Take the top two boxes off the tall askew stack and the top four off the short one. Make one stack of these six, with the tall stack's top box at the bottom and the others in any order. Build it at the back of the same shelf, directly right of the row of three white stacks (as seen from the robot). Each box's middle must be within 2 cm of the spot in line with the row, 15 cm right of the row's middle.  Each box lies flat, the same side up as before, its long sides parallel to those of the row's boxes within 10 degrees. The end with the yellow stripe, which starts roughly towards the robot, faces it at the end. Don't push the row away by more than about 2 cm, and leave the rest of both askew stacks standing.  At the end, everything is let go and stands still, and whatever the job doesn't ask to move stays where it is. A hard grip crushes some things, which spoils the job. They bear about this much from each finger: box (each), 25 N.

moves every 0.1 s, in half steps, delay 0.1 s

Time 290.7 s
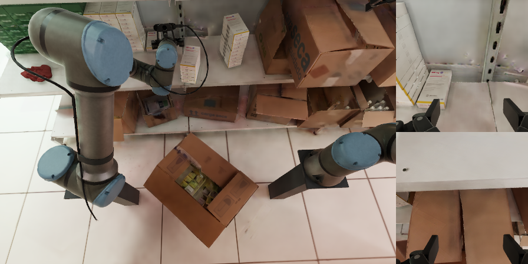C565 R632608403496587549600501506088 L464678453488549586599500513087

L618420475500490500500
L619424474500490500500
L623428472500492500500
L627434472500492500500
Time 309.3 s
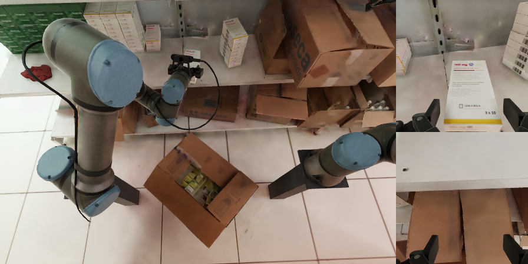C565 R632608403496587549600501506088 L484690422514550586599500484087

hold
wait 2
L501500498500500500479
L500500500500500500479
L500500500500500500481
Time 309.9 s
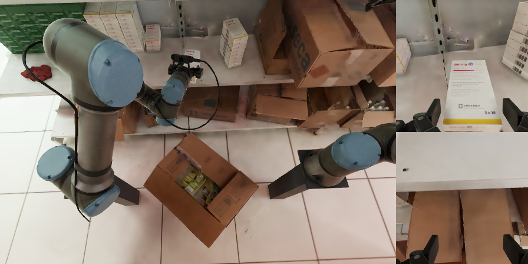C565 R632608403496587549600501506088 L484690422514550586599500484078

hold
L495480504
L490458510500498500500
L465456546500492500500
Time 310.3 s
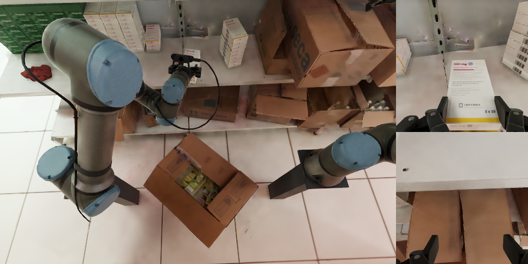C565 R632608403496587549600501506088 L483687423514550585599500484066

L442472579500486500500
L421488605500484500500
L419492607500484500500
L417496610500482500500
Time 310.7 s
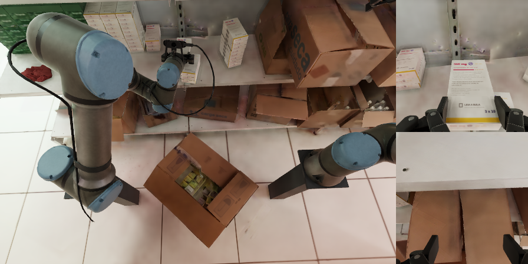C565 R632608403496587549600501506088 L471683440506550586600500493066

L417496610500482500500
L421496605500484500500
L426496597500486500500
L446498572500488500500
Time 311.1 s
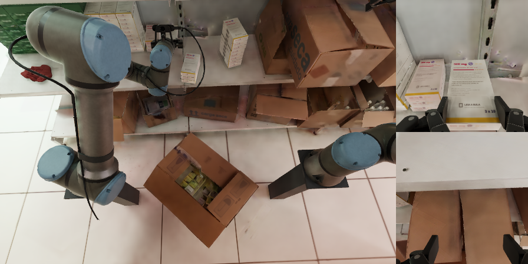C565 R632608403496587549600501506088 L458683457497550587600500503066

L461500551500492500500
L482500522
L491500509
hold
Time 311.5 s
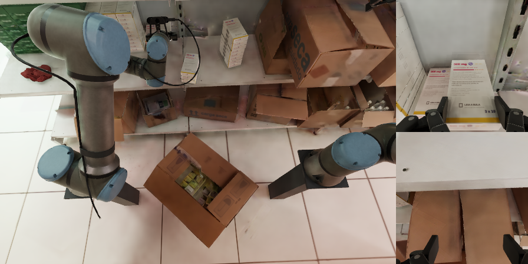C565 R632608403496587549600501506088 L451683466493550586600500508066

hold
L480502508
L460504518
L430510529
L420514534
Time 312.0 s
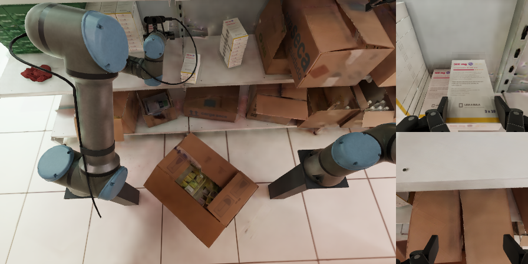C565 R632608403496587549600501506088 L447683468493550586600500508066

L429520528
L451522521
L475526512
L484528508
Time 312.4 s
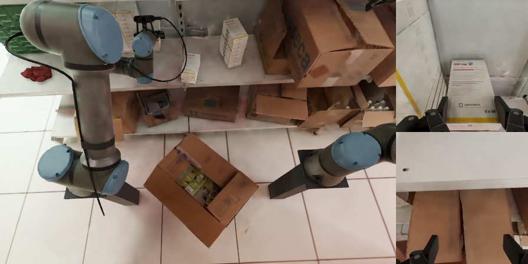C565 R632608403496587549600501506088 L435687473493550586600500508066

L495518504
L496508502
hold
hold
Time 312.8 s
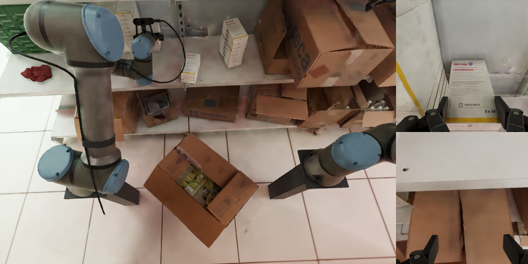C565 R632608403496587549600501506088 L434689473493550586600500508066

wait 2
L500500500500500500509
L500500500500500500509
L502488480500500500508
L504474459
L515458430
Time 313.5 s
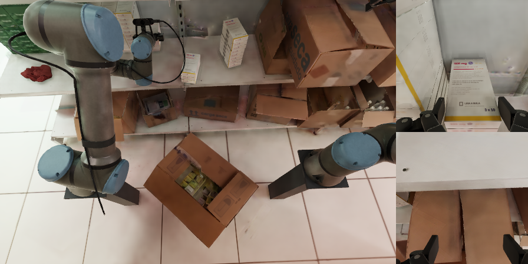C565 R632608403496587549600501506088 L434689471493550586600500508075

L523450416
L549466400500506500512
L566482397500510500512
L587502395500514500511
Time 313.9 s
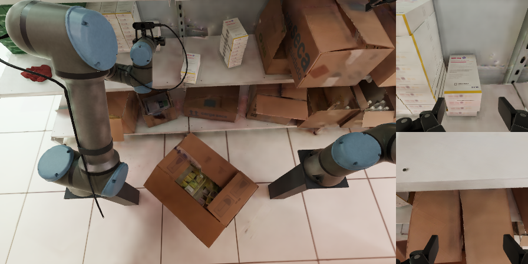C565 R632608403496587549600501506088 L442683453496551586600500504087

L592508398503512500500
L597514397503514500500
L596516396501514498500
L596518396500514500500
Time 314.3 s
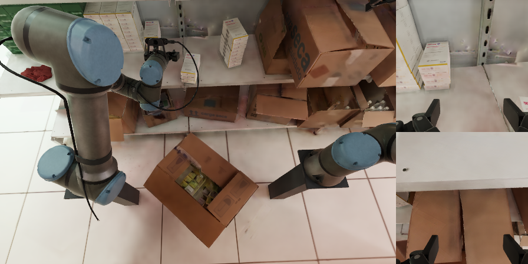C565 R632608403496587549600501506088 L459685434504550587600500495087

L596518396500512500500
L591516403500512500500
L583516410500512500500
L563512432500510500500
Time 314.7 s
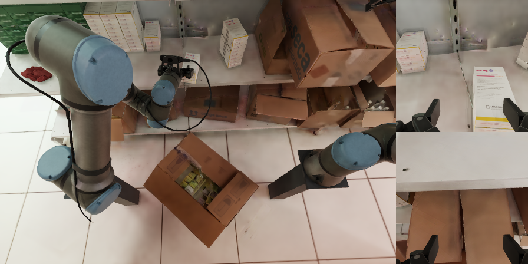C565 R632608403496587549600501506088 L476688416511550586599500487087

L545510451500506500500
L521504478
L509502491
hold
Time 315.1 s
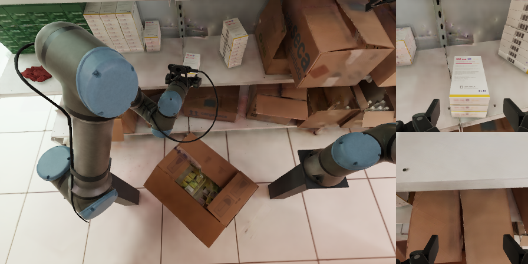C565 R632608403496587549600501506088 L482689409513550586599500484087

hold
L502516514
L505530528
L508534545
L509524553
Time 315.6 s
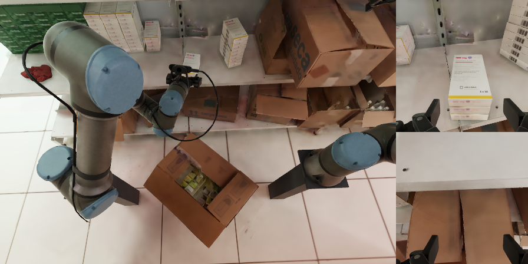C565 R632608403496587549600501506088 L482694414513550586599500485087

L510514551
L508508545
L504502525
L502500511
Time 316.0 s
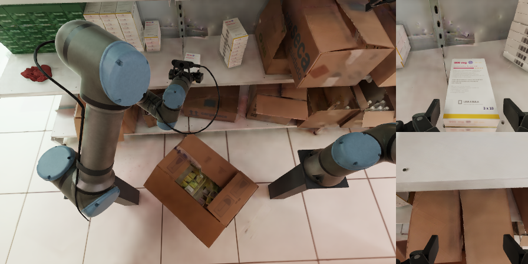C565 R632608403496587549600501506088 L484695421513550586599500485087

hold
hold
hold
L500498500500500500479
L500498500500500500479
